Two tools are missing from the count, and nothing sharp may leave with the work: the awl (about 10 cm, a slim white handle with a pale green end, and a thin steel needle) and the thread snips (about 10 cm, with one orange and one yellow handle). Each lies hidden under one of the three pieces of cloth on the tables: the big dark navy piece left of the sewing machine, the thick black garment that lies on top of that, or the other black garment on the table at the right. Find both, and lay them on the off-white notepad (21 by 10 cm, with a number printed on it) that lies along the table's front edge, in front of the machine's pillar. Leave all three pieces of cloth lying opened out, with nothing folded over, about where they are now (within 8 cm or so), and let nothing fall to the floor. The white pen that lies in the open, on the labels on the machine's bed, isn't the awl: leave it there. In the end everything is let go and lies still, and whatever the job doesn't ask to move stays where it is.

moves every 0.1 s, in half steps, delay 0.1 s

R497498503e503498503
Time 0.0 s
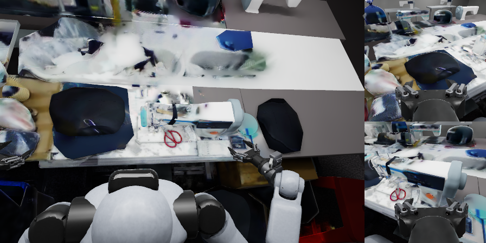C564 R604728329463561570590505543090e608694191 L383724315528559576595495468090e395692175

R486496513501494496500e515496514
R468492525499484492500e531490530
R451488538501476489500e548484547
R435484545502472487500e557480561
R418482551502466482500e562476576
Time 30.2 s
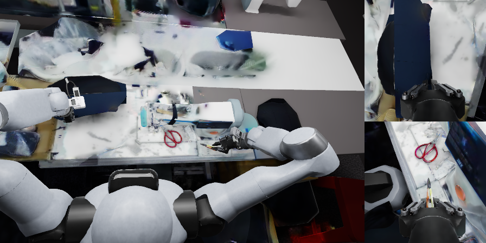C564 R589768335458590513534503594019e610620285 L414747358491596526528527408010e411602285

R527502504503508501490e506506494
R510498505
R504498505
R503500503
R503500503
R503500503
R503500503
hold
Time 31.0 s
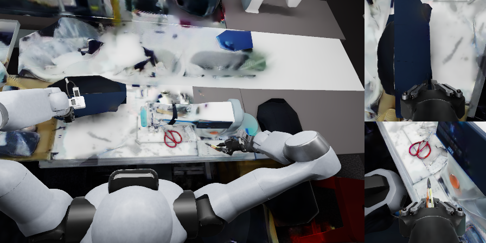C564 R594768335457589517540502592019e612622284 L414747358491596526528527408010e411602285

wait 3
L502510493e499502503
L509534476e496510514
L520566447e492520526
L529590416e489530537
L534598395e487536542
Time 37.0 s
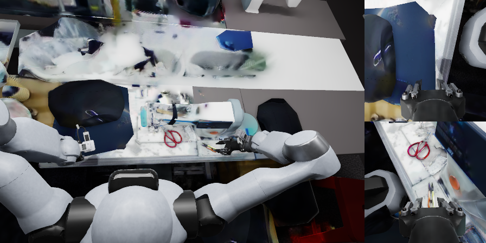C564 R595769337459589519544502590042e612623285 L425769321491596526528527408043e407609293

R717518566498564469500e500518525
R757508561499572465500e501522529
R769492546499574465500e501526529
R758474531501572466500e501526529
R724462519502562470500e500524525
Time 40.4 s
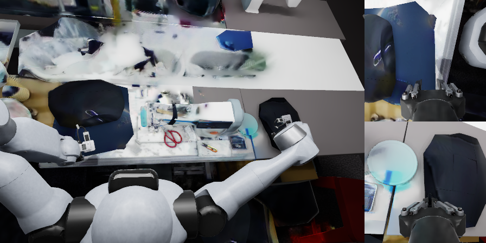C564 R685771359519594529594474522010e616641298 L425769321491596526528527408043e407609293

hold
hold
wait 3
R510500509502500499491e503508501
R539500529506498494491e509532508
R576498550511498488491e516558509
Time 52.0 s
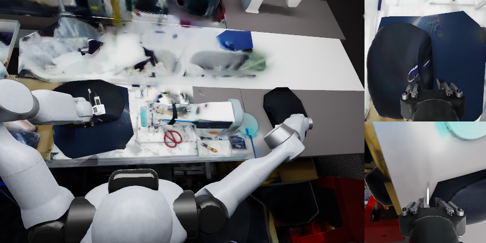C564 R708773357543590511497489599029e616656304 L428769362490596526529527408043e413617305

R504530499 L499524503
R506526500 L501522504500496500500
R508526499500502500495 L501526502500496500494
R509526501500502500495 L501528502500496500494
R508526499 L501528502500496500495
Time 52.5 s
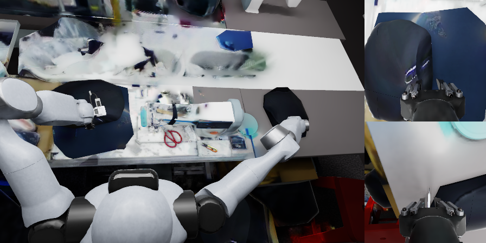C564 R708780357542590511497489599023e616662305 L428775362490596525532527409040e413621308

R511520501 L501522502
R511516502 L501518502
R509508501502500499479 L501510502500500500464
R506502498502500499479 L500506500500500500464
R503502497500500500488 L503504495499500498475
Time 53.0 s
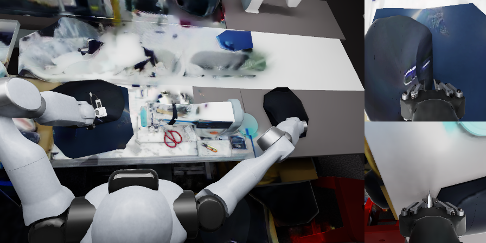C564 R710784358543590511497489599009e616667306 L428779363489596526533528410018e413625311

R503500497500502500495 L502504493499500498491
R503500497500502500495 L503504495499500498491
R501500497500502500495 L503504495498502501491
R499492496 L504496486
R496484495 L505488477498504501491
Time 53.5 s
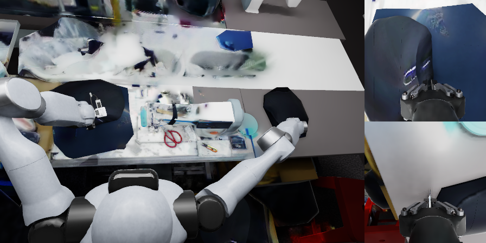C564 R710784357542590511498489599006e617667306 L428779363489596526533528410010e413625311

R496478495 L504480473500504500491
R496480493 L501478477500504500491
R496480493 L502476480502506499491
R496484493 L501480485
R498486494 L502488489502504499491
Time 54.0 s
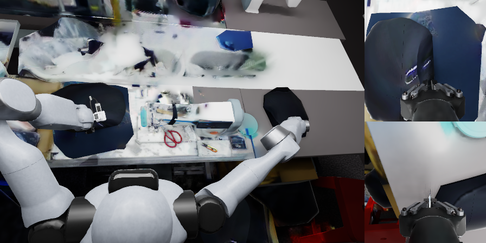C564 R709779357543590511498489599006e617661305 L429775356491596525529527408010e412621307

R498490494 L502492493502506499491
R499490496 L502494493502506499491
R499490496 L500496494501506502491
R499490496 L500496494
R499492496 L501496496502506499491
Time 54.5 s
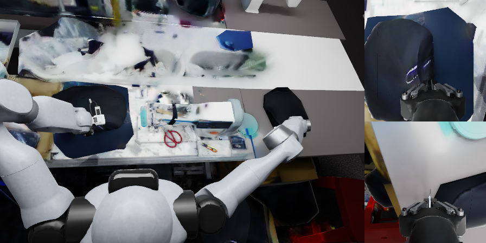C564 R708777356542590511498489599006e617658304 L430775353492596525525526407010e412619306

R499492496 L501496496502506499491
R499492498 L501496496
R499492498 L501496497503504501491
R499492496 L501496497503506501491
R499492496 L503496495502506499491e489498493
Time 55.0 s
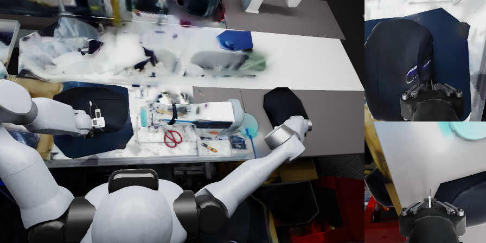C564 R708775355542590511498488599006e617656303 L430775350493596526521527406010e411618305

R499492498 L503494495e487498492
R499492498 L501496496502504499491
R497492499 L501496497
R497494499 L501496502
L499496504
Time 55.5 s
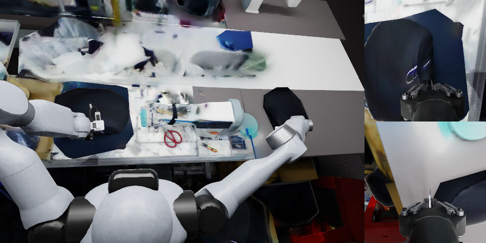C564 R707773355542590511498488599006e617654302 L431775348494596526518527405010e410618304

L498494507
L498494507
L498496507
L499498504
L499498504
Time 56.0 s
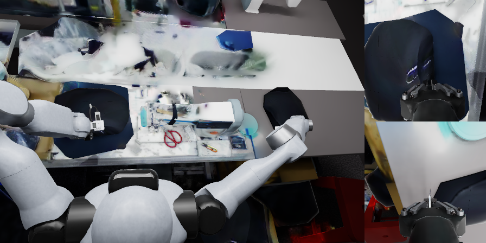C564 R707773355542590511498489599006e617653302 L431774348494596526518527405010e410618304

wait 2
R496500501e498496501
R482502504502498499495e496486501
R462502506504498501495e490470501
R441502505505498503495e485456499
R428498499507500502495e480444496
R418492490507500502495e476434491
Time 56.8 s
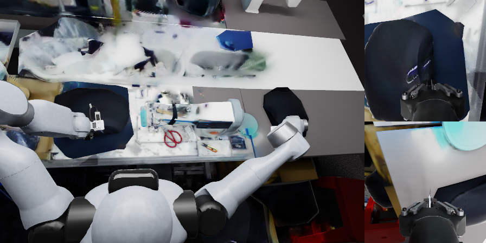C564 R700772356543589514497486599006e614646302 L431774348494596527518527405010e410618304

R413488474506500500495e476428485
R414480464506500500495e473424477
R412476452506500500495e473424471
R418472443506502498495e473426465
R422472438506502498495e475432462
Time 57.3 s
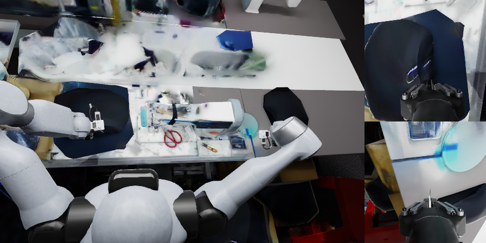C564 R681766349546587520497479598006e608629298 L431774348494596527518527406010e410618304

R430474437506502498495e476440462
R440478442e482452464
R453484455503502501495e486464471
R473488475e492478482
R488496489e497492492
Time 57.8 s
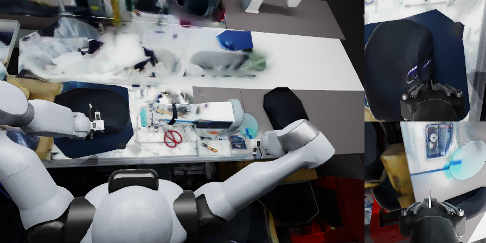C564 R667760337547585522498476597006e603616290 L431774348494596527518527406010e410618304

R496500499
hold
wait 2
R472502518504498499495e489496510
R404508547507492502495e458490537
R312524563506484506495e423486571
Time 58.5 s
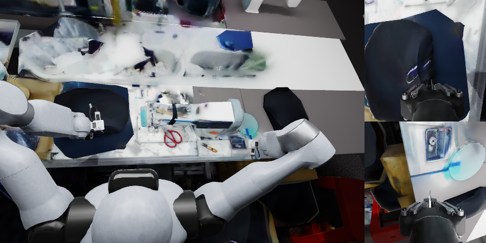C564 R662760338548584525497473596006e600615291 L431774348494596527518527406010e410618304

R251546544499476509495e394490591
R236564494491474510495e386504593
R277564451485478507495e399514581
R354548444487484504495e431516553
R437524469492492503495e472510522
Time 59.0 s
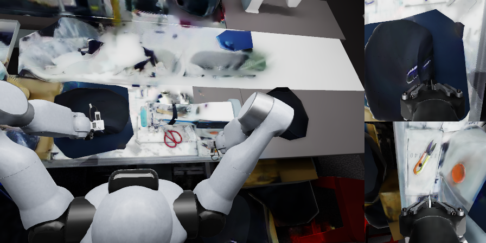C564 R610770342539587530483475595006e578614309 L431774348494596527518527406010e410618304

R487506492
hold
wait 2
R500512506
R500522513
R499528515
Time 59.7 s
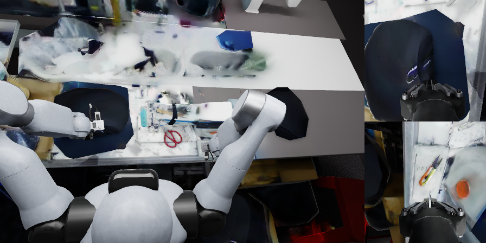C564 R605773340538588529481477595006e574616313 L431774348494596527518527406010e410618304

R499526517
R499528517e492528526 L499506498
R501528516e488528527 L501514496
R500524513 L500516494
R499520509 L500520494
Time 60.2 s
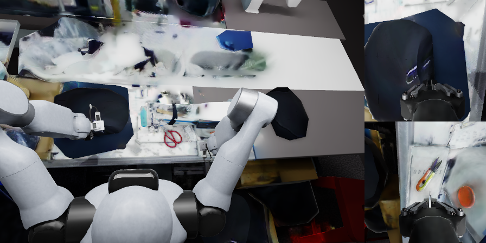C564 R605779343538588529481477595006e574622318 L431775348494596527518528406010e410619305

R498520507 L501524496
R501512504500500500514 L501518496498502501518
R501504504500500500511 L501508497498502501518
R501502504500500500508 L501504497500500500515
L501504497
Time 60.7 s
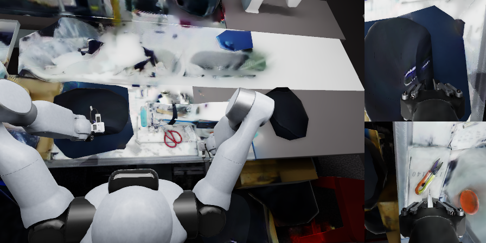C564 R605782344538588529481477595014e574625320 L430778348494596527518528406024e410621307

L503502495
L503502495
L501502497
R499494498500500500509 L501490497498500501517
R501488496500500500509 L501476497498500501517
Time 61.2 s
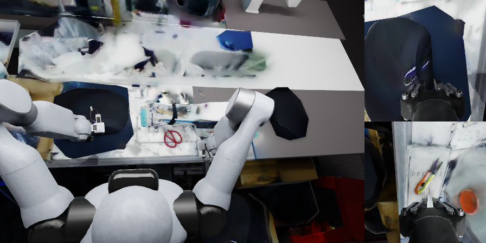C564 R605782344538588529481477595016e574625320 L431779348494596527518527405029e410621306

R500484494500500500507 L499468503501502502512
R501484489 L499468503
R501484489 L496468501
R501484489 L496468501
R501484491 L496468501
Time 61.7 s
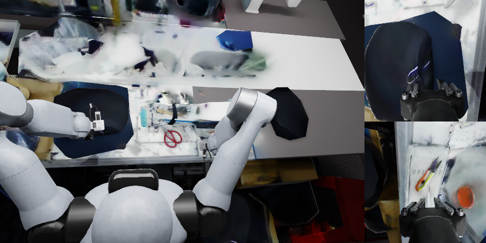C564 R605779343538588529481477595024e574622318 L431772348494596526517527405043e410616302

R501484491 L496468501
R501484491500500500512 L496480501
R499486492500500500512 L496492501
R499488492500500500509
R500490494
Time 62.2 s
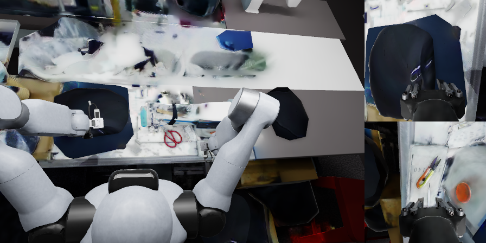C564 R605775342538588529481476595034e573619316 L431767348494596527517527405043e411612299

R502490493 L496498501
R502490493
R501490491
R499490492
R499490492
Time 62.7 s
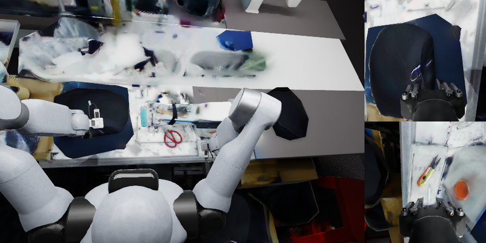C564 R605773341538588530481476595035e573617314 L431767348494596526517527405043e411612298

R500490494
R502490493
R502490493
R502492493
R500496494
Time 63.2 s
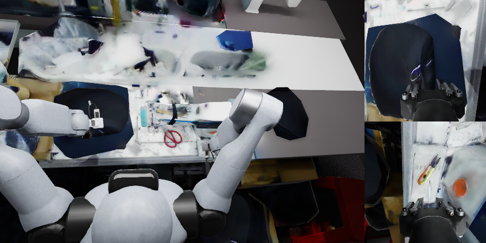C564 R605771340538588530481476595035e572614312 L431767348494596526517527405043e411612298

R501498496e508498493
R501498496e509498495
hold
hold
hold
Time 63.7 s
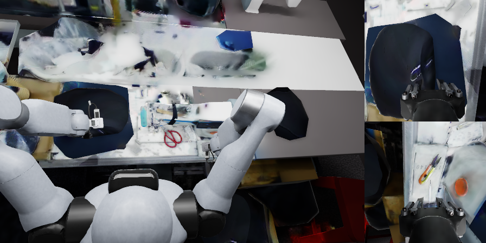C564 R606770340538588529481477595035e574614311 L431767348494596526517527405043e411612298

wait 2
R518496502501510502500e512496492
R566484507506536511500e538488470
R620470517516568522500e574480439
R653460522524588534500e601482413
R654458524531594547500e613492398
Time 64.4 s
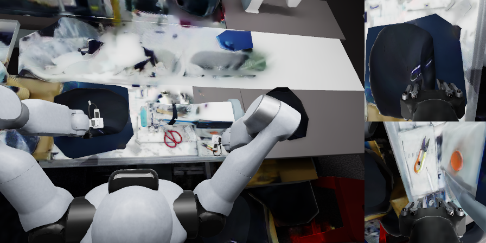C564 R619767340535591521516472594035e583612303 L431767348494596526517527405043e411612298

R642456528537586553500e611506393
R624458530540570550500e600520401
R599466524535550541500e577526421
R565476516524530526500e548520450
R534488507511512509500e520510478
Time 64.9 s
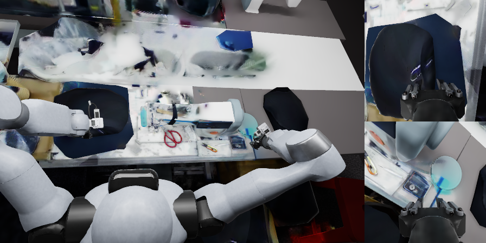C564 R646759345510594533578472556035e606614281 L431767348494596526517527405043e411612298

R510496505
hold
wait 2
R508502506e500504506
R522506516499502498500e504512518
R538514531497504499500e508526531
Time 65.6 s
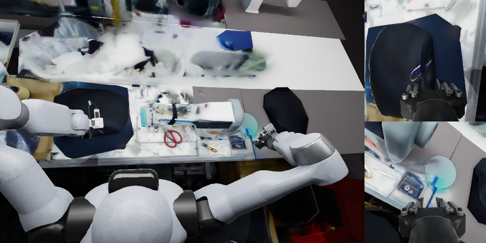C564 R650759346509593536580472552035e608616280 L431767348494596526517527405043e411612298

R556520547497508499500e515542544
R573526560500510500500e518556553
R582530567502510499500e521568556
R589532569502512499500e522578554
R592532566504514501500e524586547
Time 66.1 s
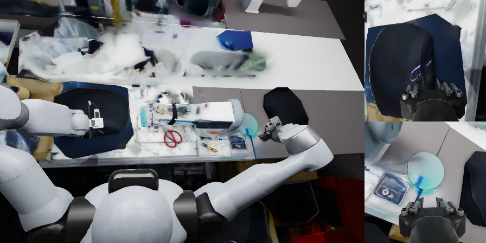C564 R664765359511593535585473546035e612629291 L431767348494596526517527405043e411612298

R596530560507514502500e525590538
R597526550507514502500e525592530
R598518541508516499500e523588520
R592508530510514499500e520578510
R584502518510512499500e518568502
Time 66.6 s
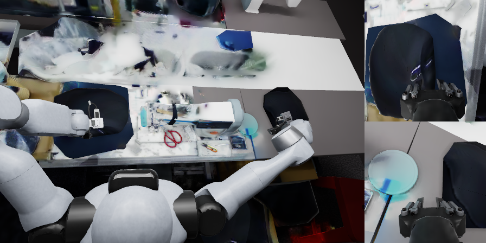C564 R686772371513591539591473533035e618649299 L431767348494596526517527405043e411612298

R573498509508510497500e516556497
R555494507506508498500e511542496
R533494504504504499500e507524496
R515496501e504508499
hold
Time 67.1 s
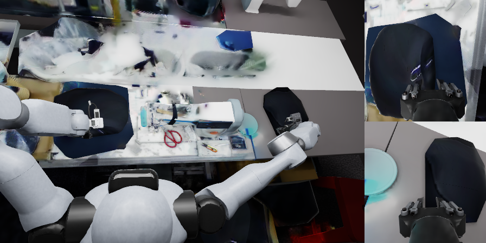C564 R700772373517589542592471525035e621661299 L431767348494596526517527405043e411612298

hold
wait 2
R503526508
R504548511
R504554507
R503528508
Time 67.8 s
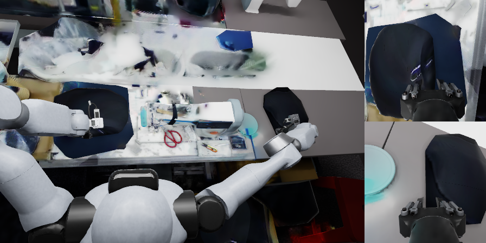C564 R701778374516589542592471525035e621667300 L431767348494596526517527405043e411612298

R502516506
R500514506
R499512503500500500464
R499504503500500500464
R499500503500500500475
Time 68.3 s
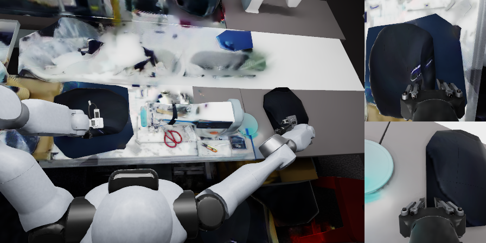C564 R701782374517589542592471525018e621673301 L431767348494596526517527405043e411612298

R498500501500500500491
R496500501500500500491
R498500501500500500491
R494476496
R492450490
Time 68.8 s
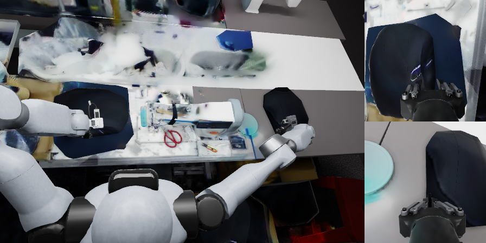C564 R701781374517589542592471525010e621672301 L431767348494596526517527405043e411612298

R494460494
R496488495
R498502494
R501500496
R501502496
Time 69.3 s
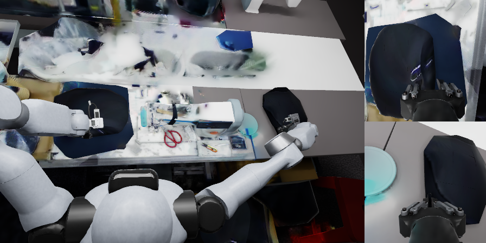C564 R700775374517589543592471525010e621665299 L431767348494596526517527405043e411612298

R501502496
R503502497
hold
hold
hold
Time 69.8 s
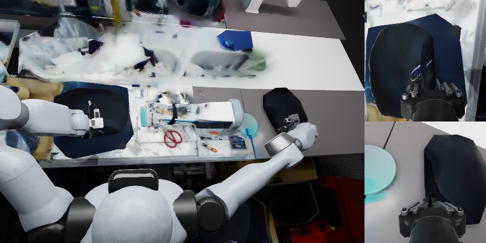C564 R700776373517589542592471525010e621664299 L431767348494596526517527405043e411612298

hold
R497498499e499492498
R488500489e499478496
R475504475498502501491e498458494
R461508458494504502491e496442489
R452508451494504502491e496434482
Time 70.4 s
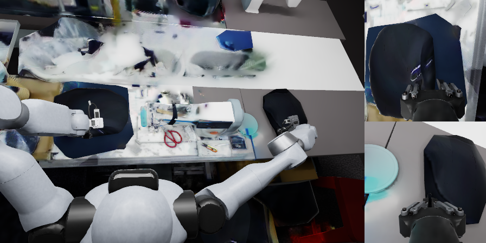C564 R698775370518589542593470524010e621659298 L431767348494596526517527405043e411612298

R447506444494504502491e497434478
R446508440e495440474
R451506449497502503491e496452476
R465504465e499470484
R482502485e497486492
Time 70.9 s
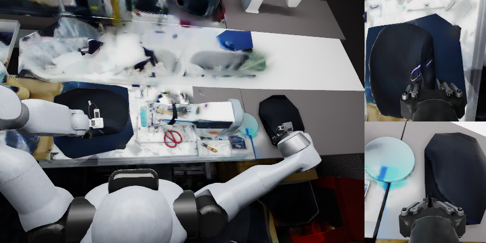C564 R687776358518590539594472522010e620646293 L431767348494596526517527405043e411612298

R492500496
hold
hold
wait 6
R501510491
R502522482
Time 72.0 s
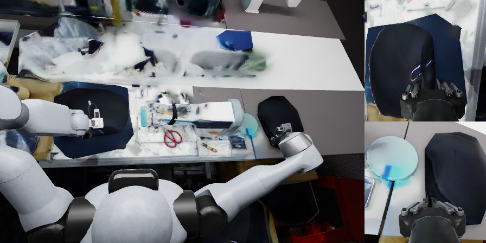C564 R686776357518591538594472522010e620644292 L431767348494596526517527405043e411612298

R502530482
R500530487
R499516498500500500517
R502504499502500499517
R503500501500502500514
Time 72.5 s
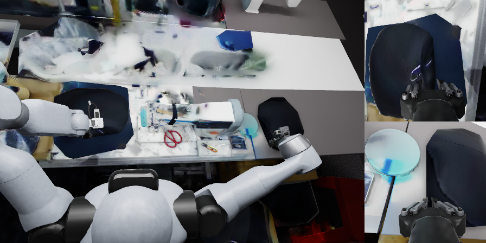C564 R686781354518591538593472522015e621647292 L431767348494596526517527405043e411612298

R501502497500502500505
hold
hold
hold
R498474494501500502509
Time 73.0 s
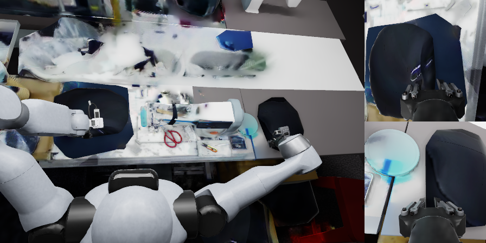C564 R686781354518590538593472522025e621646292 L431767348494596526517527405043e411612298

R494448489501500502509
R491432492500500500515
R487432492500500500511
R491460492500500500507
R498488494
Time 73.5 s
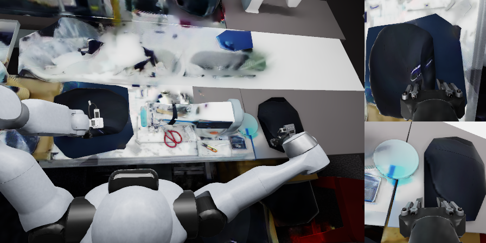C564 R685769353518590539594472521041e618637290 L431767348494596526517527405043e411612298

R499502496
hold
hold
hold
hold
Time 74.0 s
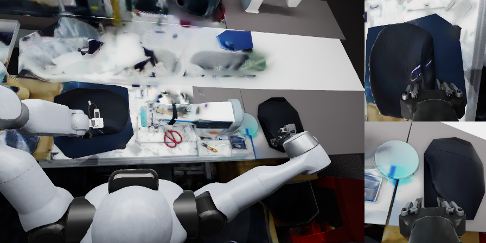C564 R684768352518590539594472521042e618635289 L431767348494596526517527405043e411612298

hold
hold
hold
hold
hold
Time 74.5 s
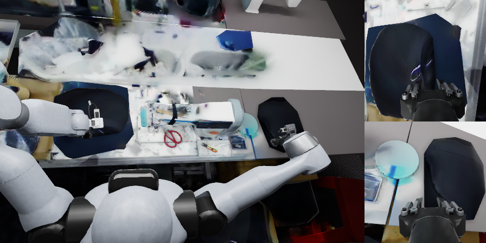C564 R684768352518590539594472521042e618635289 L431767348494596526517527405043e411612298

hold
hold
hold
hold
hold
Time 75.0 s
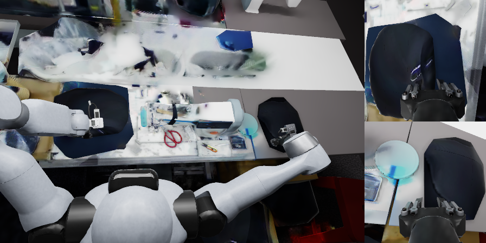C564 R684768352518590539594472521042e618635289 L431767348494596526517527405043e411612298

done
